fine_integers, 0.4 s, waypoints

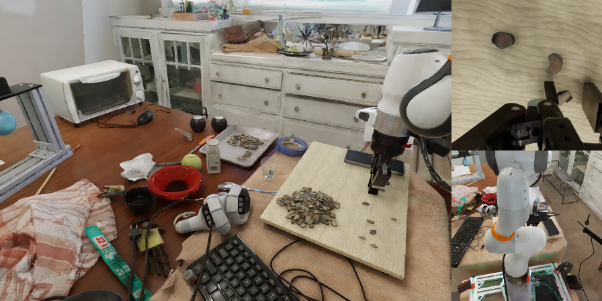R 344 -149 54, -1 1 -100, -17 99 1, 27. Camera 382 535 501, 46 -73 -51, -85 -53 0
34416,-14918,5397,2609,-31179,-128,2696

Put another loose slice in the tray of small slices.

34657,-15190,5411,2549,-31323,-18,2675
